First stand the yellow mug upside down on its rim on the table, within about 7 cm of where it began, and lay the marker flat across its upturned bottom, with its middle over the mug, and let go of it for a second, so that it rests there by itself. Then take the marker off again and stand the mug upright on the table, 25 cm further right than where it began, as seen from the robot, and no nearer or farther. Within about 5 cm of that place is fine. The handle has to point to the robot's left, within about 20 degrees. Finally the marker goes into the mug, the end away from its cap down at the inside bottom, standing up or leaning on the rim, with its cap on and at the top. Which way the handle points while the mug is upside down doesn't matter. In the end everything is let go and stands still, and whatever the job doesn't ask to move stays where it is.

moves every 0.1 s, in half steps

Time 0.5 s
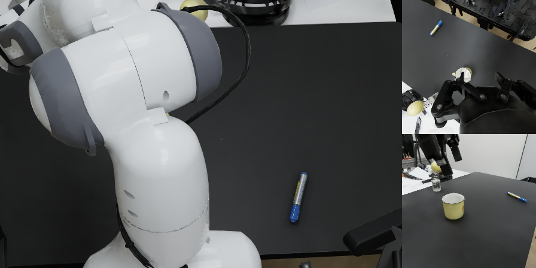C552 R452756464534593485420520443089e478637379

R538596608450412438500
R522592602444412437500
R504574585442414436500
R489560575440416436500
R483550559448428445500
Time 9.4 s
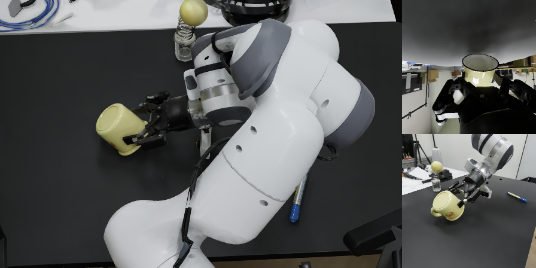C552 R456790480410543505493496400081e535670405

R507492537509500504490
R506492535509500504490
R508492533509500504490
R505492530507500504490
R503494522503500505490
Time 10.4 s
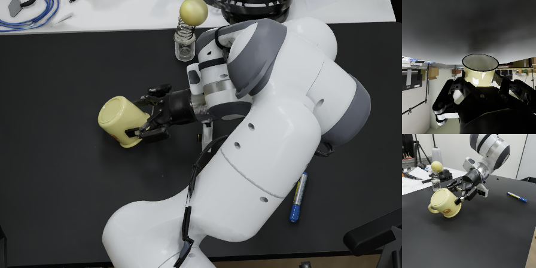C552 R457789485409541506493500400081e535672407

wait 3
R501500498
hold
R501506498
R503512497
R503520497
R503526497
R504532499
R504536501501500498490
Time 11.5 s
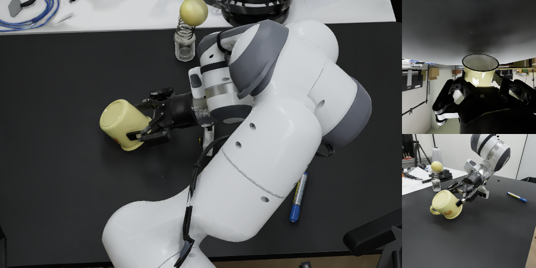C552 R457792484409540506493499400081e535673407

R507540503
R507542503501498494490
R509546504501498494490
R513556501502498491490e517536510
R518564500502498489490e519542510
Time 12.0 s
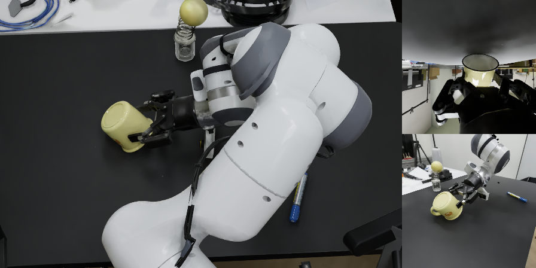C552 R458793485408539507492499400081e536675408

R524574498501498487490
R528580497499500488490
R530584497499500488490
R532582495499500488490
R531574493500498490490
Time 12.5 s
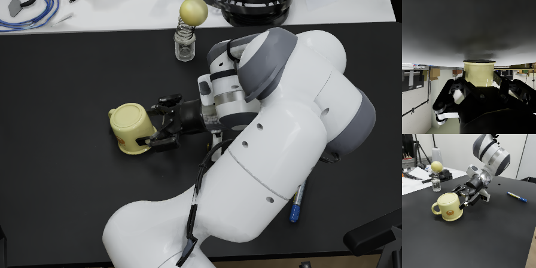C552 R463798485409540507492500400079e538678408

R527558492500498492490
R525540492501498494490e524532496
R519522493501498496490e524522490
R519512493500498498490
R515510494
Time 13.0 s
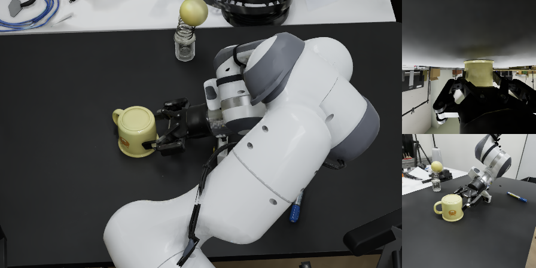C552 R466800485409540507492501400078e541681408

R511506495
R505506495
R501506496
R499506496
R499506496
R499506496
R499506496
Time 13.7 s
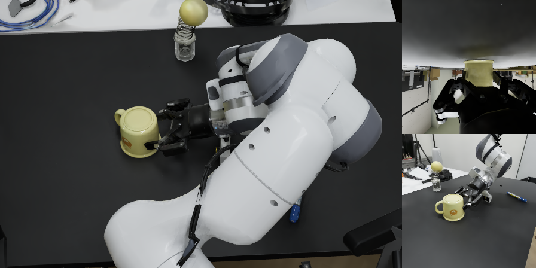C552 R467800484409540507492501400078e541681407

R499506496
R500506500
R500506502
R500506502500502498514
R500506502500502498511
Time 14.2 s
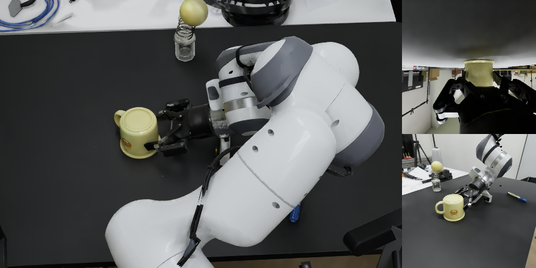C552 R467800484409540506493500400080e543682406

R500506502500500498511
R500506500500500498505
R502506500
R502504500
hold
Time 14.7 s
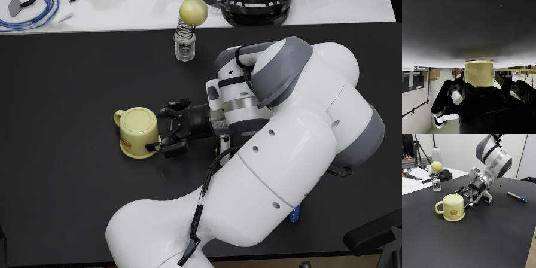C552 R467801484409541507493500400088e543682406

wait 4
R506500499
R510496498
R526486498
R540474495500500498500
R569456486494504491500
R589440475486510485500
R615432454469522472500
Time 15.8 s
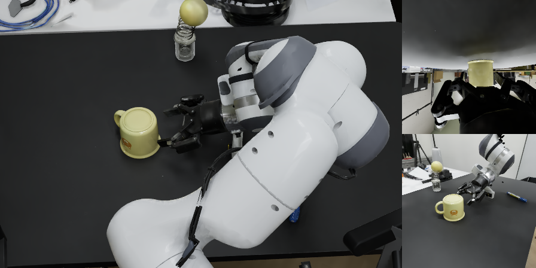C552 R476798486411545510487497401088e542677403

R630428432452532464500
R641434411436548454500
R647442399423560446500
R647450393420570441500
R645458392420574439500
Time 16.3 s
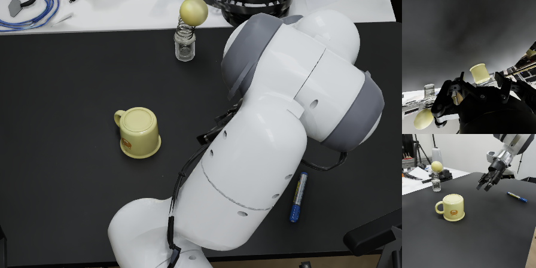C552 R504790476431571512451466419088e531655392

R641468392428578441500
R638476397437582443500
R635490400451586448460
R633500401459588450460
R633508401466590451461
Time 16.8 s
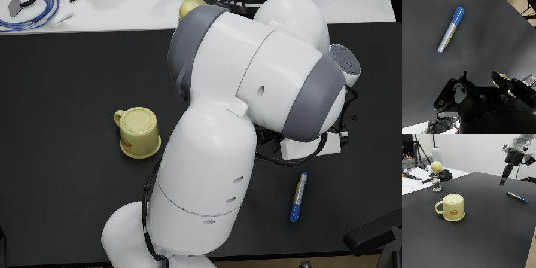C552 R533789461466594509409470471070e516642384

R631510401470590450472
R615508411473582455482
R600506421476574460493
R570502438483558471500
R549500454489544478500
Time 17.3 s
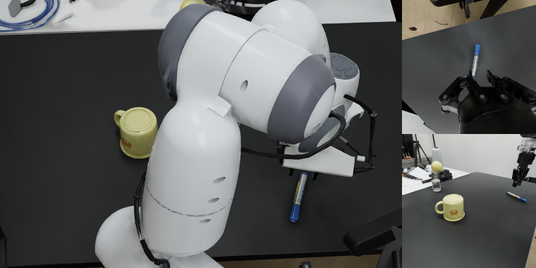C552 R555791449494600502402494517047e513641383

R523498468495526487500
R507498476496516493500
R497498478498508499500
R495498481
R495498479
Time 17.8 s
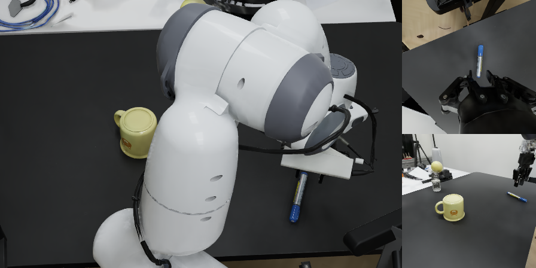C552 R558791447500600500404500527047e512641383

R495498481
R494496483
R495496487
R496494493
R497496497
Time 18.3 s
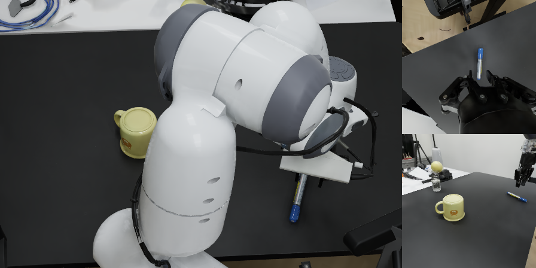C552 R557791445500600500404500528047e512640382

hold
hold
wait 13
R499512502
R494520501
R490540502
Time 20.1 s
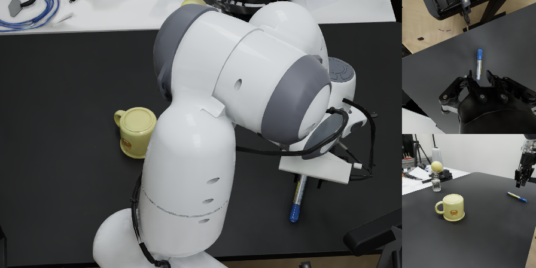C552 R557792444499600499404500528047e512640383

R485556506
R485570506
R485578506501498498500
R491572504
R495562505
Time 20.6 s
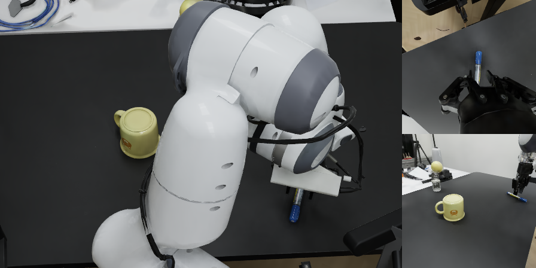C552 R554803444499600499404500527047e516645390

R501544506
R506528509
R509514510
R507506511
R506502509
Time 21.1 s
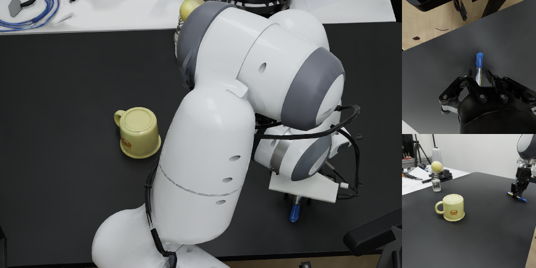C552 R553808444499600499404500527047e518648393

R504502509
R504502507502500500460
R504502507502500500460
R503502505502500500460
R503502503502500500466
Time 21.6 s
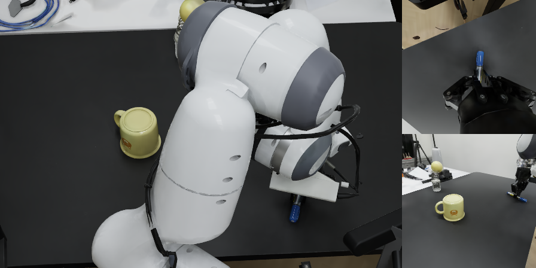C552 R554808445500600499404500527020e518648393

R500502502502500500477
R500502500500500500483
R500502500500500500483
R500502500500500500483
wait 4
R498492500
R498482500
R485458506
R474434510
R442406522
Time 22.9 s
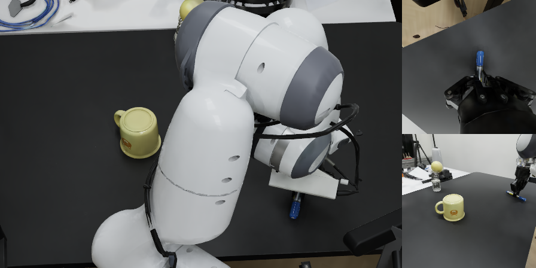C552 R554807446501600501404500527017e518648393

R412384527
R378374533
R358374534
R351378531
R352382527
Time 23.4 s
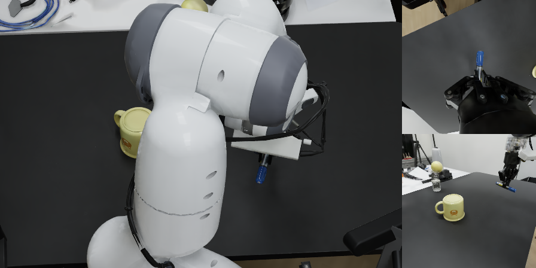C552 R532788459500600502404500527017e503639384

R354396526
R357410528
R355434530
R353452537
R352472543
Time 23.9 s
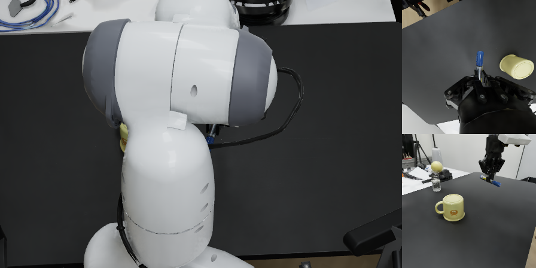C552 R504776469500600502404499527017e493635378

R350486550
R350498554494502499490
R349506558494502499490
R364510557494500499490
R379508553492500500490
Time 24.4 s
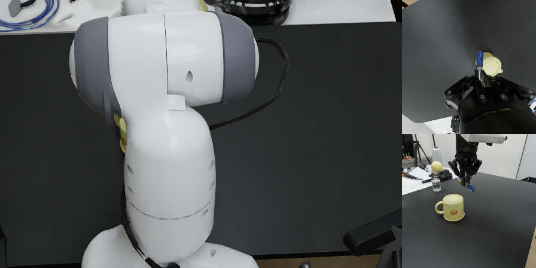C552 R474776480499600503404499527017e489638385

R411506540492500500490
R439502529493500497490
R469498516493500497490
R489494505493500497490
R499490496493500497490
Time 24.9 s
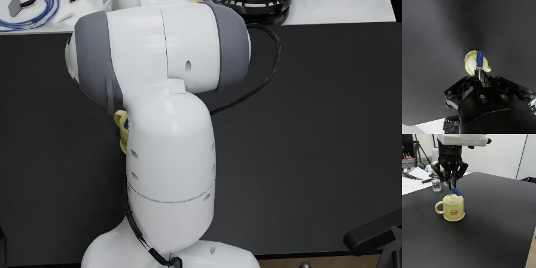C552 R464778485498600502404498527017e488641392

R503490493495500497490
R502488491495500495490
R502488489495500495490
R502488491
R501490494
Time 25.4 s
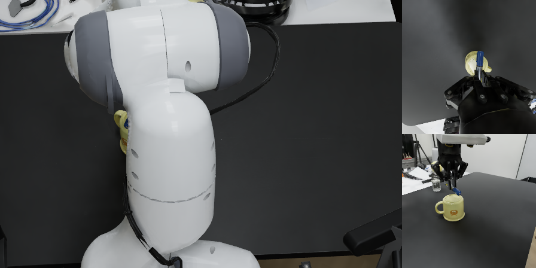C552 R464777485499600500404499527017e488641392

R501492494
R501494496
R503494495
R503496497
R503498497
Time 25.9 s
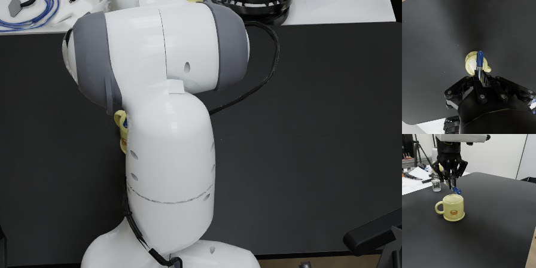C552 R464776485500600500404500527017e487641392

R503500497
R503502495
R501502496
R501502496
hold
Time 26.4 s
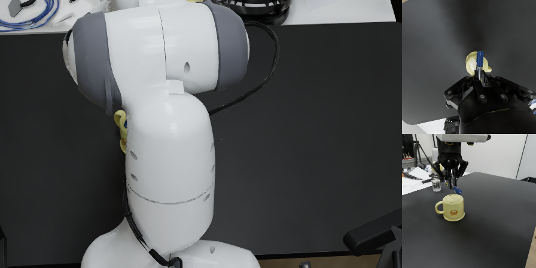C552 R464776484501600500404501527017e487641391

hold
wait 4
R499506502
R498512500
R498522500
R496532501
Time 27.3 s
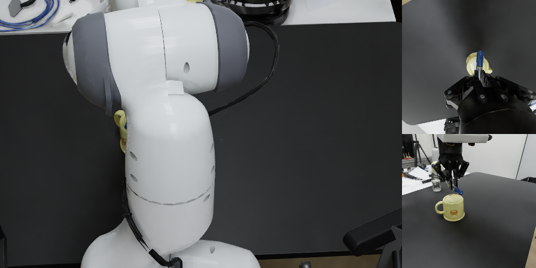C552 R465777483501600499404501527017e487641391

R495544503
R493552506
R494550508
R494546510
R495536512
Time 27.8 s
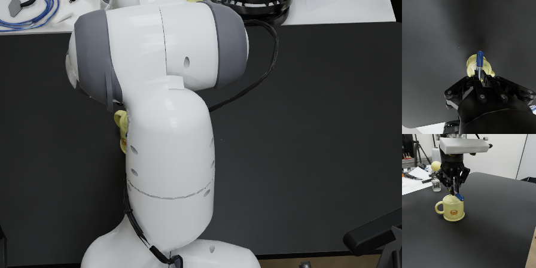C552 R465783482501600499404502527017e487642394

R493528512
R493520512
R493516512
R493512512
R495512514
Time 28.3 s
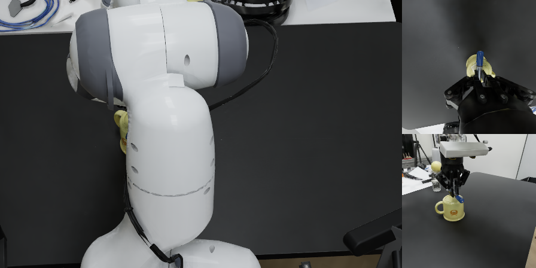C552 R465785482501600500404501527017e487643395

R495512512500502502537
R496510509500500502537
R498506509500500502537
R499502506500500502528
R501498504500500500518
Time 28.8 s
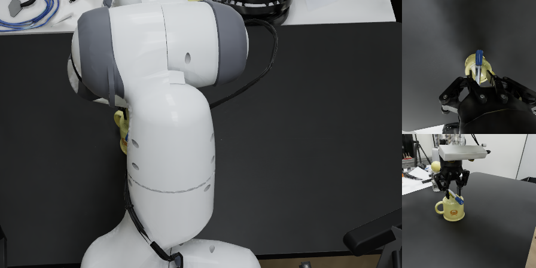C552 R464786483500600500404500528050e488644397

R500498502500500500508
hold
hold
hold
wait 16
R501498498500500500460
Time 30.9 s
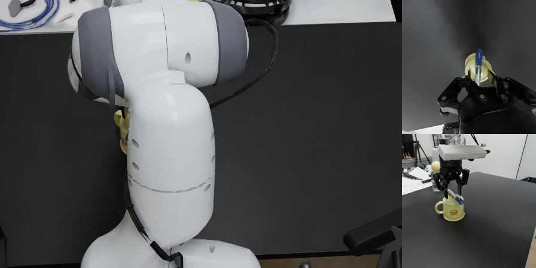C552 R464786484500600500404500528053e488644397

R500498498500500500460
R500498498500500500460
R500498498500500500460
R500498500500500500470
R500498500500500500480
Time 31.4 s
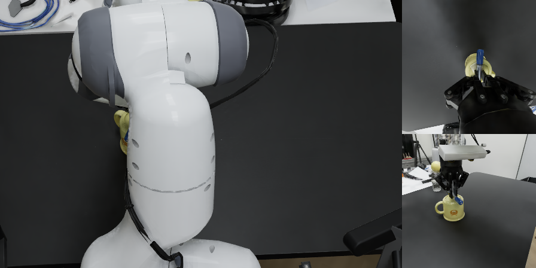C552 R464786483500600500404500528017e488644397

R500498500500500500483
R500498500500500500483
R500498500500500500483
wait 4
R500490500
R500482500
R515470492500484500490
R527460485500472500490
R560460467500440502490
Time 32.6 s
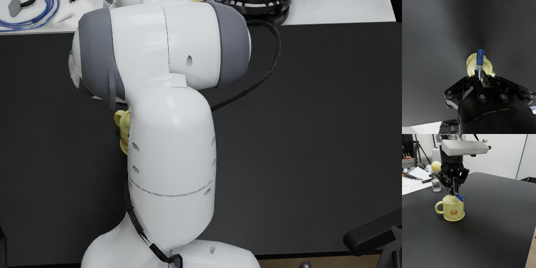C552 R465784483501600500402501522017e488643395

R587462451500416502490
R606476438499400502490
R587486444500418502490
R586496445501416504490
R554500458503434503490
